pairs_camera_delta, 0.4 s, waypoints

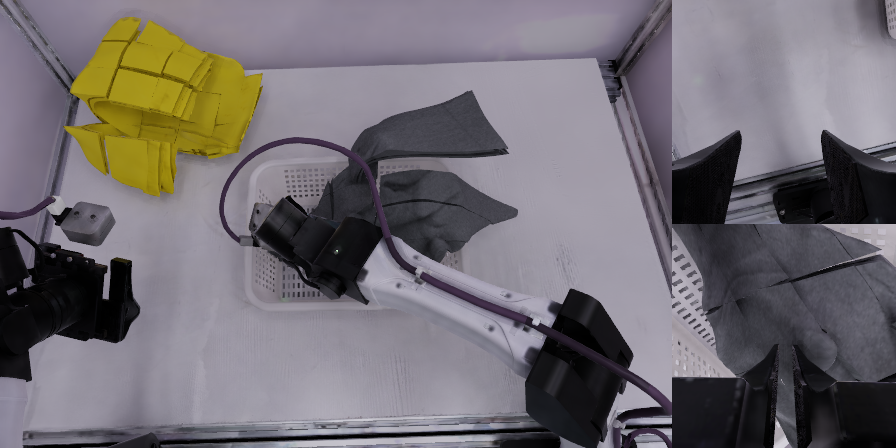R 15 22 788, -5 -20 98, 27 -95 -18, 9. L -301 104 673, 15 -17 97, 97 19 -11, 63. Camera 856, -1 -40 -92

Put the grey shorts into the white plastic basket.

R: position x=-1 y=-6 z=+21 rotation rx=+2.3 ry=-4.3 rz=+2.4 grip=-9 | L: position x=+0 y=+0 z=+0 grip=+1
